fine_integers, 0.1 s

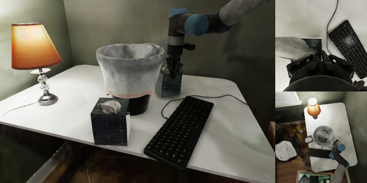R 557 -287 127, 0 0 -100, -74 67 0, 6. Camera 317 502 433, 44 -78 -44, -87 -49 0
55744,-28720,12684,12781,-28650,19,607

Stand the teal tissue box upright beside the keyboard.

55827,-28833,14414,12789,-28678,121,18
